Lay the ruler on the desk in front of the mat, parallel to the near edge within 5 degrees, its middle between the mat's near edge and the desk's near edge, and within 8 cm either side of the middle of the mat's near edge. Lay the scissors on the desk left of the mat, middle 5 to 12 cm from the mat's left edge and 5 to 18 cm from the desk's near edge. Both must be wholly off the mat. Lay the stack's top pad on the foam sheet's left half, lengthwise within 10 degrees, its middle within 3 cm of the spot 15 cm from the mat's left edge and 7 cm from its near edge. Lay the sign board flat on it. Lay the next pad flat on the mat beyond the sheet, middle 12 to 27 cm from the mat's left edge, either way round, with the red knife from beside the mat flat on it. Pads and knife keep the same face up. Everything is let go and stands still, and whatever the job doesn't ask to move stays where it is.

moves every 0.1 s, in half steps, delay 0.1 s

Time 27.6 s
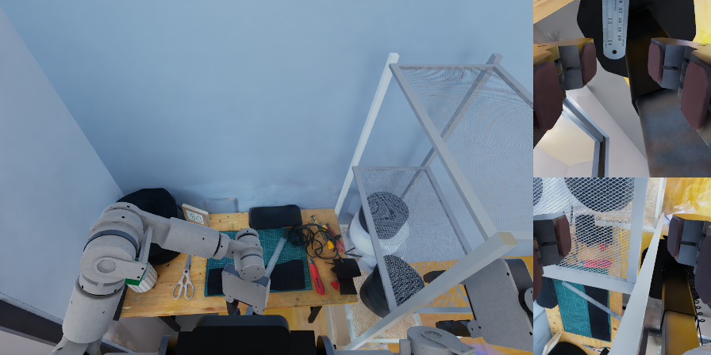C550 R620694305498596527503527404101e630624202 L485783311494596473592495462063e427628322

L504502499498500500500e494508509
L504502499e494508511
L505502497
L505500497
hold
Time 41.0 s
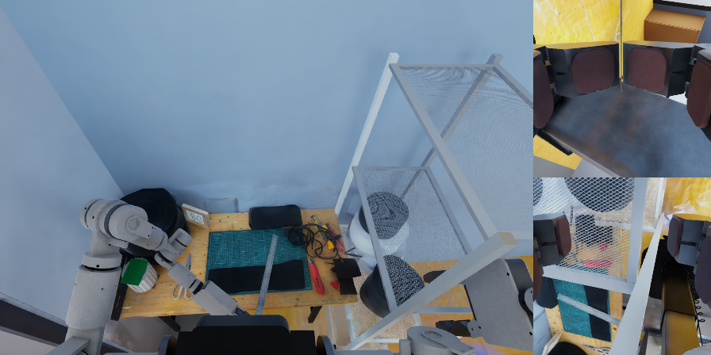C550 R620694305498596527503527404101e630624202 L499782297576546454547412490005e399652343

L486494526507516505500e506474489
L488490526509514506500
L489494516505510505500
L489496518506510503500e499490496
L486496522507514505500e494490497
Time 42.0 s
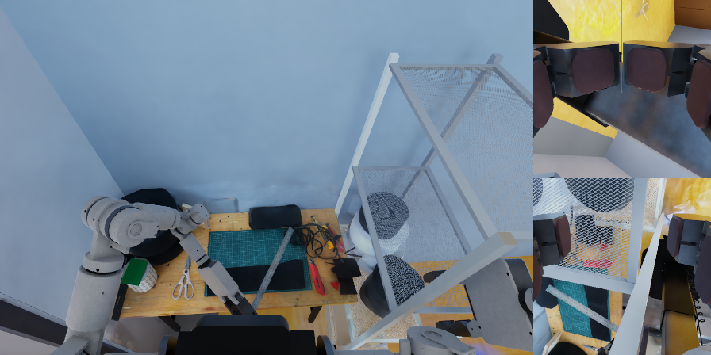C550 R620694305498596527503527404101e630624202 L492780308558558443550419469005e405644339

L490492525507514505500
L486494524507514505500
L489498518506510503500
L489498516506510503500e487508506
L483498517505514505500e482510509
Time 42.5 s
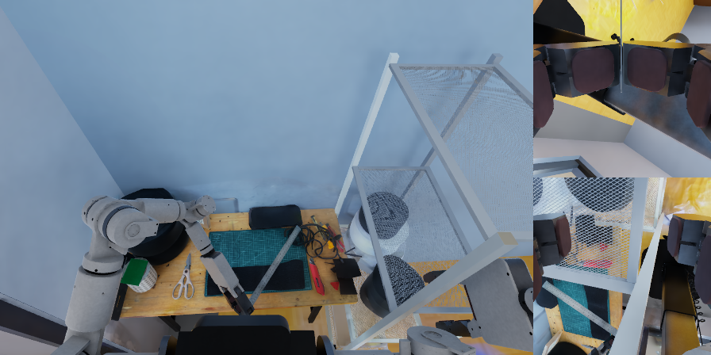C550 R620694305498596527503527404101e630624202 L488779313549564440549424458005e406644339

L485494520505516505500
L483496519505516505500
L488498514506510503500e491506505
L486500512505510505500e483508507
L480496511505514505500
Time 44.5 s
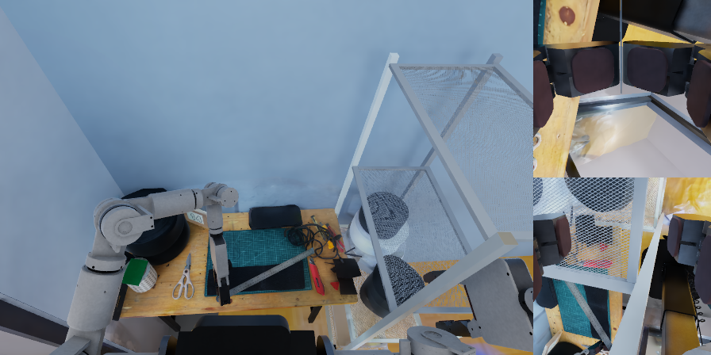C550 R620694305498596527503527404101e630624202 L464779325506579440531441425005e407651342

L477502504503512505500
L475502506503512505500
L473502504504514503500e495508503
L473504506504514503500e491508505
L483500503504508503500
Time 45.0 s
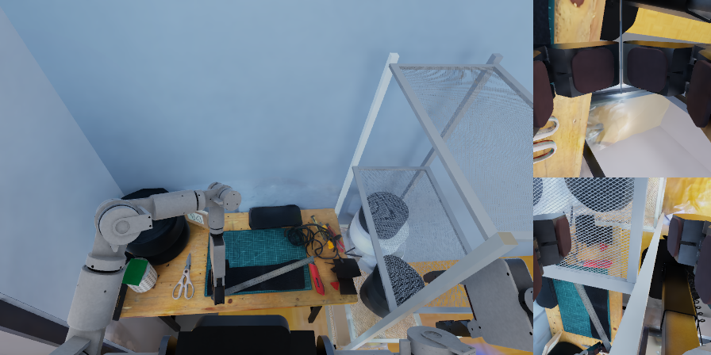C550 R620694305498596527503527404101e630624202 L458780327497581442525444421005e407652343

L483502503503508505500
L477502504503512505500e502504500
L473504504503514505500e500504502
L475504504504512503500
L473502506503512505500
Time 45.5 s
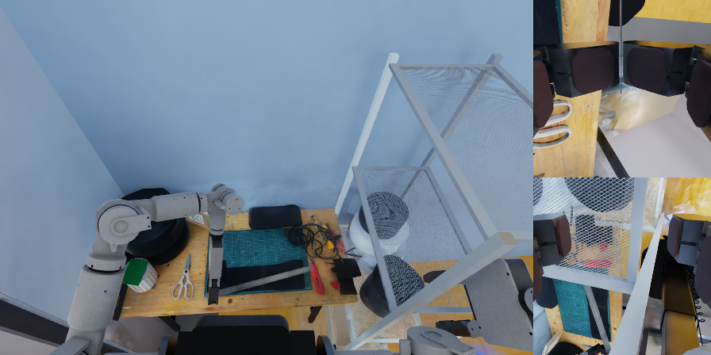C550 R620694305498596527503527404101e630624202 L451781327488583445518447417005e407653343

L481500503504508503500
L483502503504508503500
L477502504503510505500
L479502505503510505500
L481502503502510502500
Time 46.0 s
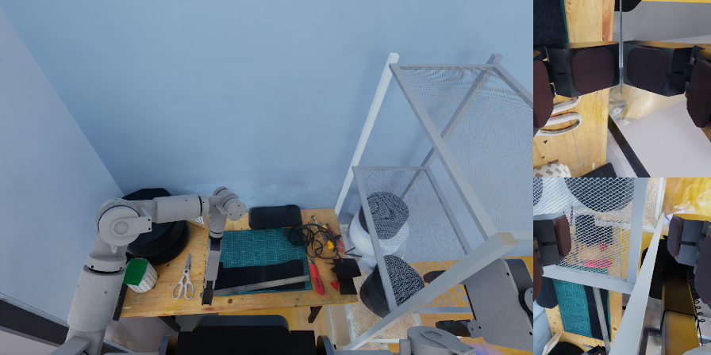C550 R620694305498596527503527404101e630624202 L446782328481584448513450414005e408652342

L481502503502510502500e498504502
L483502503502508502500
L488502502502506502500
L488502502502506502500
L492504501
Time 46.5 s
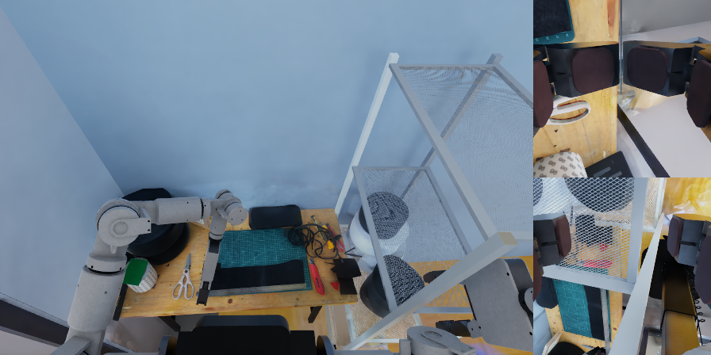C550 R620694305498596527503527404101e630624202 L441782329475584452507452413005e409651342

L494508501502502500500
L494510501
L496508501500502502500
L498506502
L498506500502502500500
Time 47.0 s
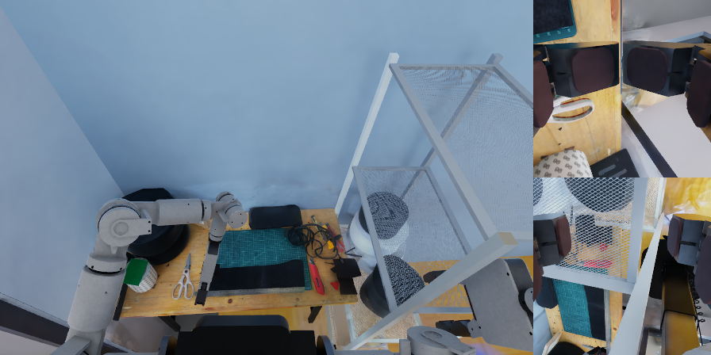C550 R620694305498596527503527404101e630624202 L440784330473584453505453412005e409651342

L496506499
L496504499e493510505
L498504500e495512507
L500504500500502500500
L498504502
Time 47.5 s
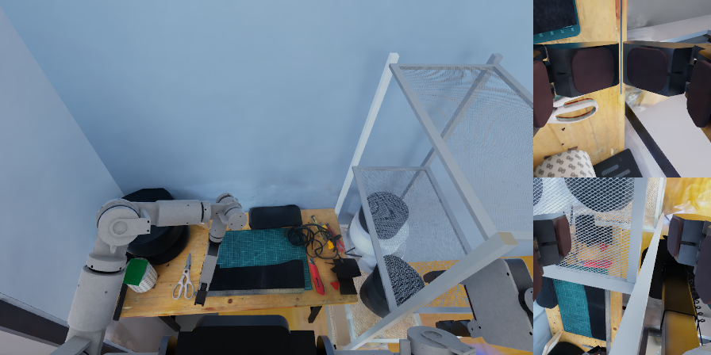C550 R620694305498596527503527404101e630624202 L439785330473585454504454411005e409652342

L498506500
L498506500
L498504500
L498504500500502502500
L498504502
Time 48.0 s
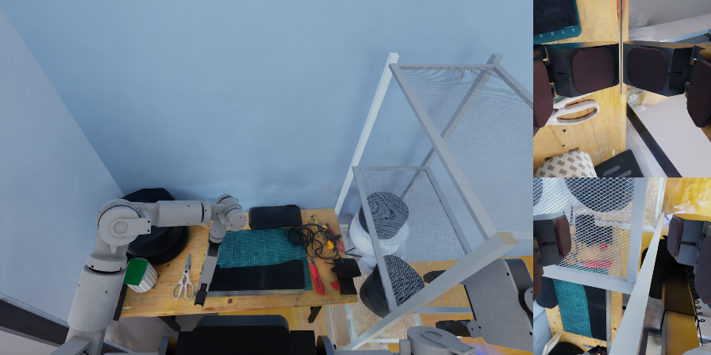C550 R620694305498596527503527404101e630624202 L439786330472585455504454412005e409653343

L498504500
L498504500
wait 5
L500510502498502502500
L498522502496504501500
L498516498
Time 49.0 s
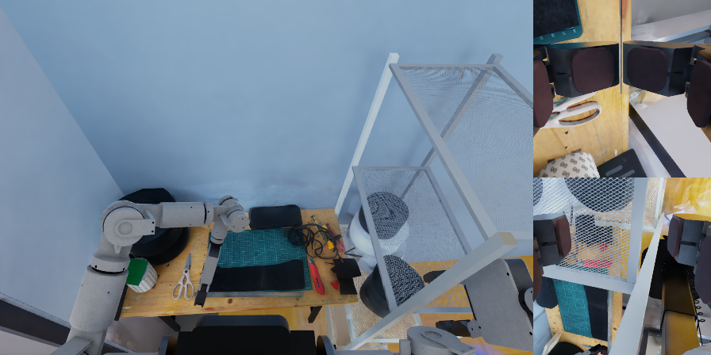C550 R620694305498596527503527404101e630624202 L438788330471584454502452412005e411655343

L498514498498500502500
L500518500495500503500
L500516500e506538511
L500508500498502502514e495526507
L502502498498500500514
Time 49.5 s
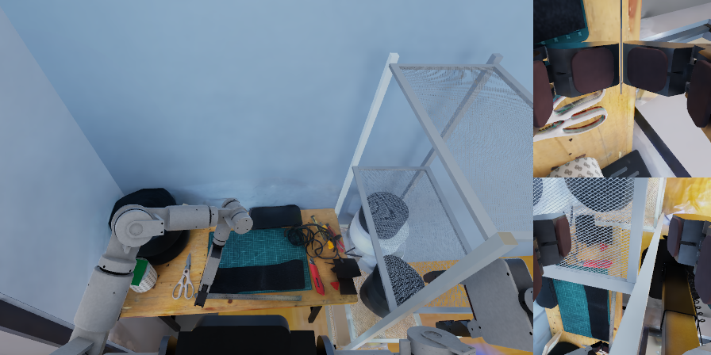C550 R620694305498596527503527404101e630624202 L437792330468582452502450413010e413662345

L501492504500500500518
L501484508500500500513
L500482510500500500518
L500484510500500500513
L500486514500500500518
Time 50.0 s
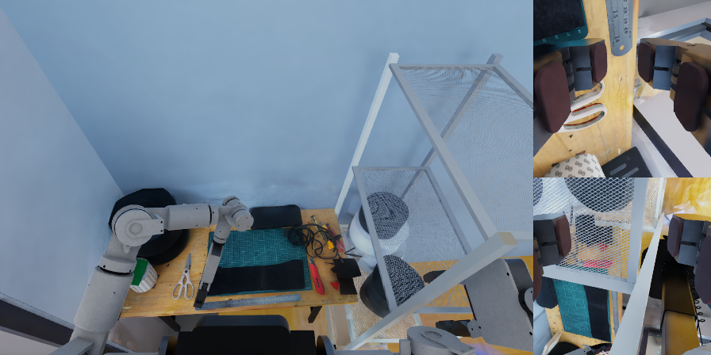C550 R620694305498596527503527404101e630624202 L437790331468581451502449414046e413663345

L499488516500500500513
L500486514502500500520
L500482512502500500515
L499488508
L499496504
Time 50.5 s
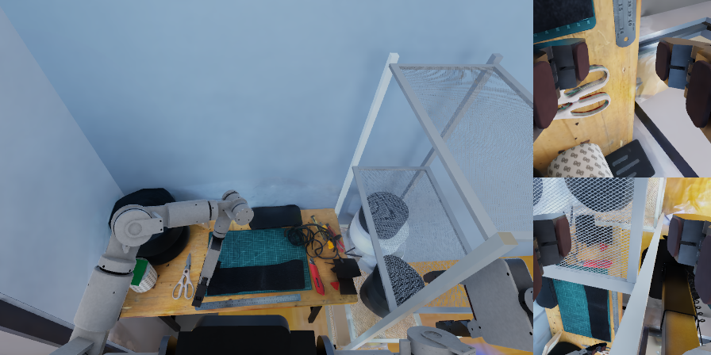C550 R620694305498596527503527404101e630624202 L437786335468581452502450414076e413662345

hold
hold
hold
hold
hold
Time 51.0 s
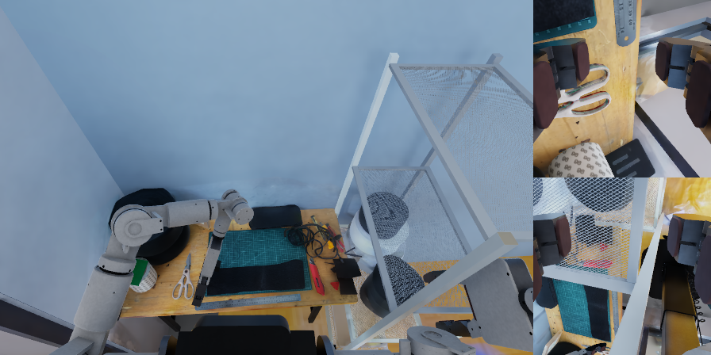C550 R620694305498596527503527404101e630624202 L437786335468582452502450414076e413662345

hold
hold
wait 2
L507494507
L514486512
L516484515
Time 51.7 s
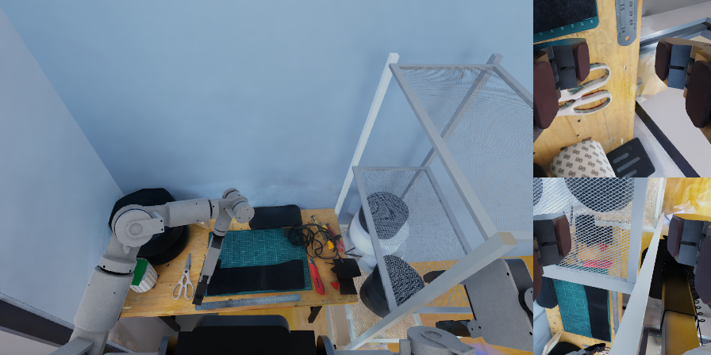C550 R620694305498596527503527404101e630624202 L438785336468582452502450413076e414662345

L516484517
L516484517502500498500
L516484517
L516482517
L516484517
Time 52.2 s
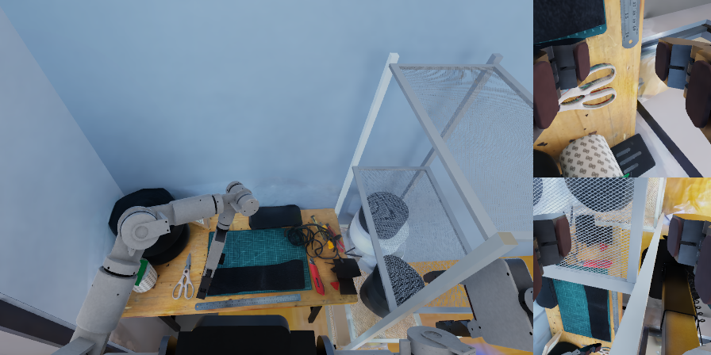C550 R620694305498596527503527404101e630624202 L442780341468582453502451413076e417663344

L517488517504500499500
L519494519507498497500
L517494521507500497500
L517494521507500497500
L519494521507500497500
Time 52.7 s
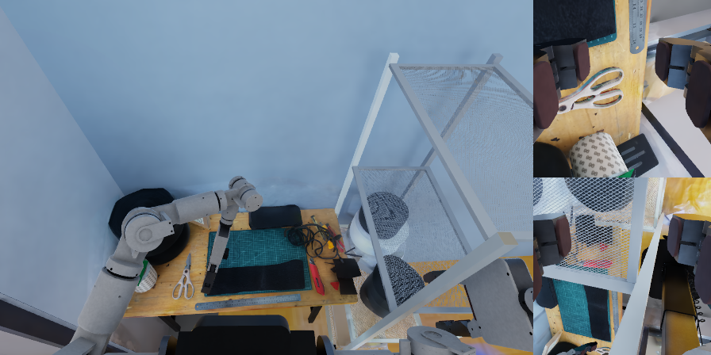C550 R620694305498596527503527404101e630624202 L446778345470584456501454411076e420662343

L519494521507500497500
L519494521507500497500
L519494519507500497500
L519496519507500497505
L519496521507500497505
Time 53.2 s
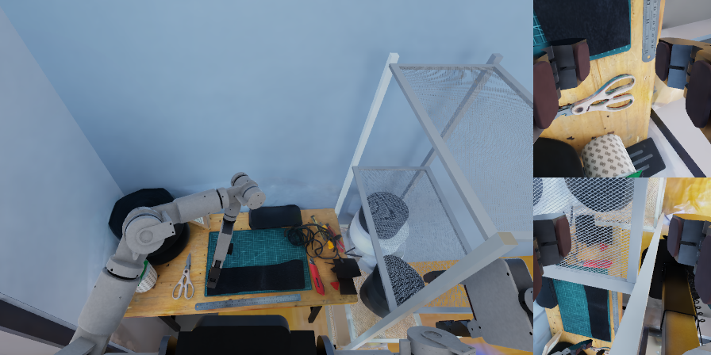C550 R620694305498596527503527404101e630624202 L451776351473588461500459409078e422660342

L519496521507500497500
L519496521507500495500
L519498521507500495500
L517496521509498497500
L517496521509498497500
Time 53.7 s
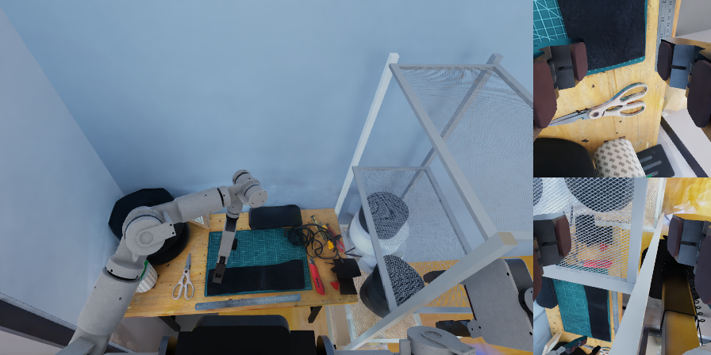C550 R620694305498596527503527404101e630624202 L457776356476591467499465406081e423659341

L517496521507500497500
L519498521507500497500
L519498521509500495500
L519496521509500495500
L517496519507500497500
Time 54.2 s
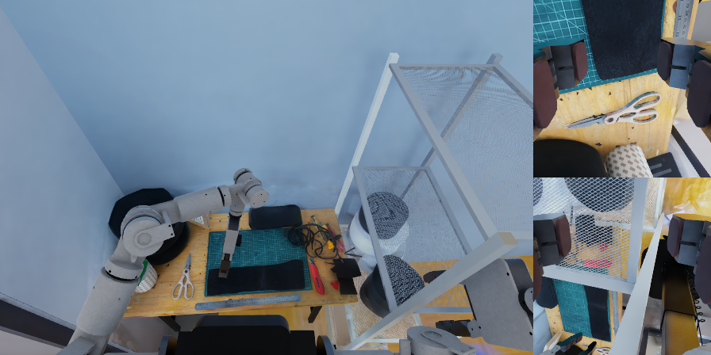C550 R620694305498596527503527404101e630624202 L462775362479594473498472404080e424656340

L519496519507500497500
L519496521507500497500
L519496521509500497500
L519498521509500497500
L517496521507500497505
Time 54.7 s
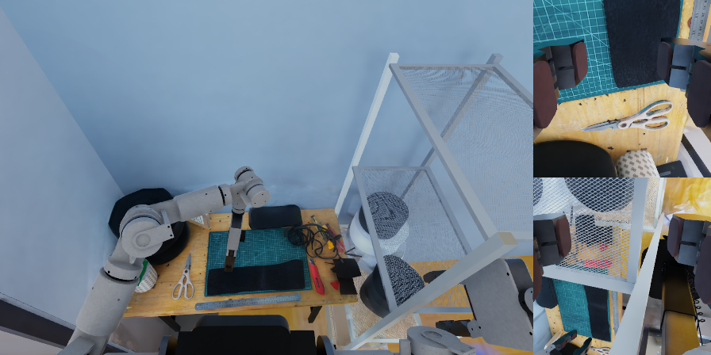C550 R620694305498596527503527404101e630624202 L467774368482596480497479402080e424654339

L517498521507500495505
L519498521507500495500
L517496519507500497500e507490493
L519496521509500497500
L519496521509500497500
